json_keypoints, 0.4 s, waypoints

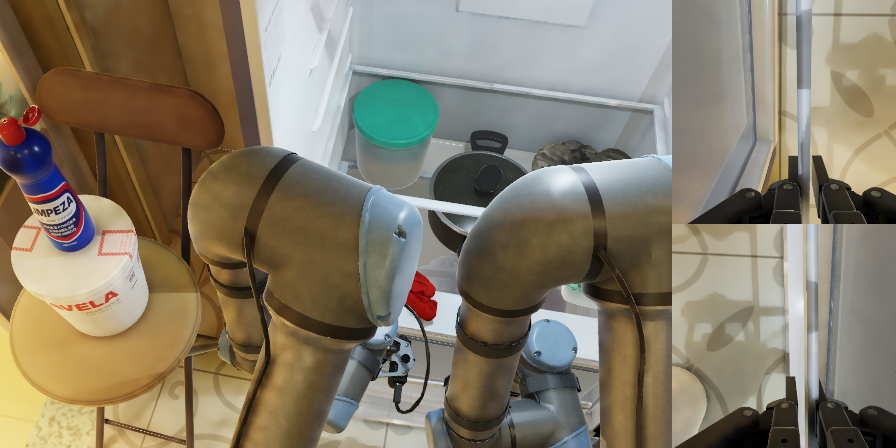R 366 -225 184, 8 12 -99, 100 4 9, 11. L 356 39 182, 9 16 -98, -100 -3 -9, 11. Camera -91 -39 1372, 54 10 -84, 19 -98 0
{"right": {"points": [356.2, -239.6, 302.3, 351.1, -225.3, 182.3, 381.5, -224.1, 185.0]}, "left": {"points": [345.7, 19.4, 300.0, 341.1, 38.6, 180.7, 371.5, 39.5, 183.6]}}

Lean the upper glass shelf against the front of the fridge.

{"right": {"points": [357.3, -239.5, 300.1, 356.4, -225.0, 180.6, 376.7, -224.2, 182.3]}, "left": {"points": [346.5, 19.7, 299.3, 347.2, 38.8, 180.4, 367.2, 39.5, 182.4]}}
